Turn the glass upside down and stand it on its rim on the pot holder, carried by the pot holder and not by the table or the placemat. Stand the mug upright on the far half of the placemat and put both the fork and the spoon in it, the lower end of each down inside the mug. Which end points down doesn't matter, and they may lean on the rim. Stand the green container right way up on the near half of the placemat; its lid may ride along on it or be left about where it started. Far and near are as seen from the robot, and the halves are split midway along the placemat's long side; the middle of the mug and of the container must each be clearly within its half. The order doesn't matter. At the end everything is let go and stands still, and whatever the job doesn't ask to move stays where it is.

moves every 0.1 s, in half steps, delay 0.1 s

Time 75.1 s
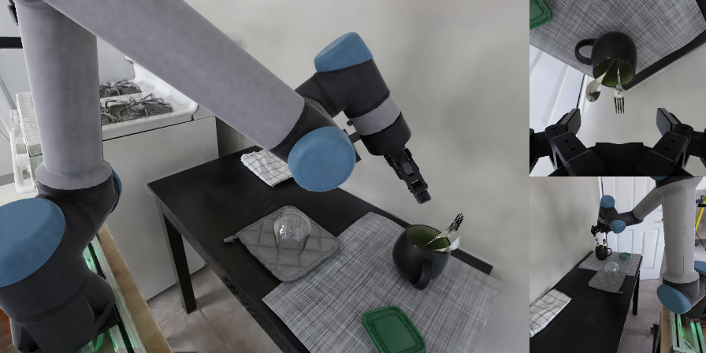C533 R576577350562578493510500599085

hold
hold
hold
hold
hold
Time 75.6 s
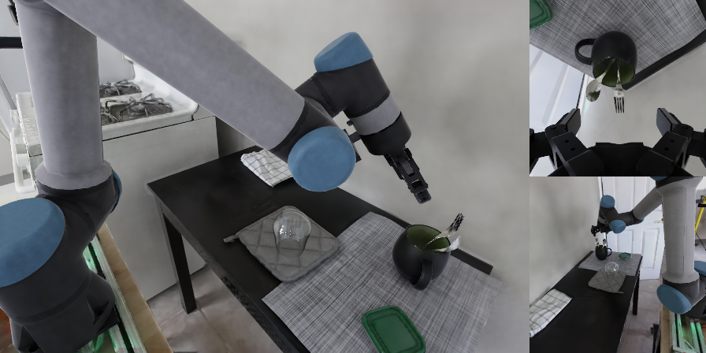C533 R576577350562578493510500599085

done
